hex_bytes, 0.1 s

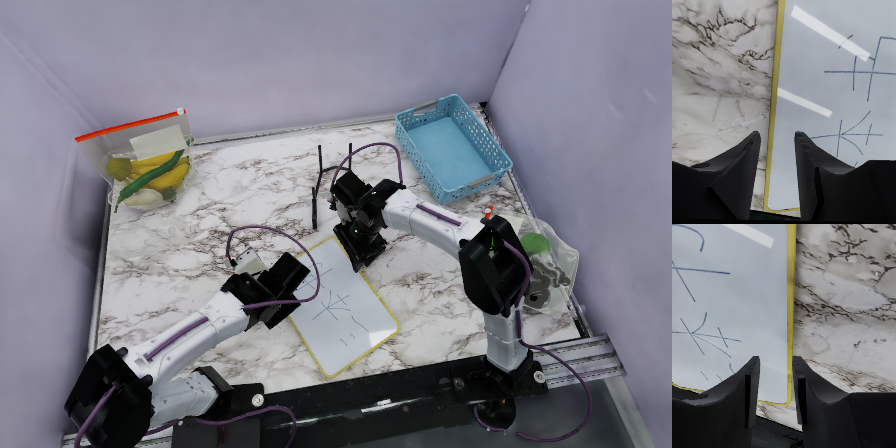R 47 909 389, -23 97 0, 82 19 54, 29. L -129 907 278, -8 92 39, 78 -19 60, 32. Camera 971, -1 88 48, 100 1 0

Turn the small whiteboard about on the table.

7C581A8678057717F5B087AE7E88288087B37FBA6E
